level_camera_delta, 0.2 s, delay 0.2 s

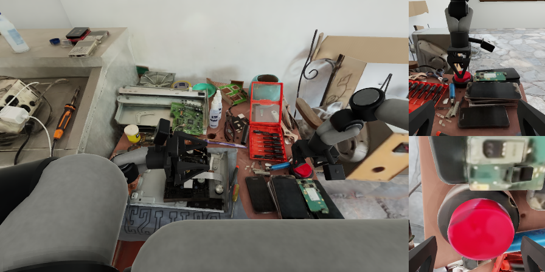R 342 503 355, -1 100 0, -100 -1 -5, 69. L 3 360 280, 100 0 7, 7 1 -100, 70. Base. Camera 556, 1 72 69, 100 -1 0

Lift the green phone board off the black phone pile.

R489463437502498495501 L500500500500500500502 B500500500
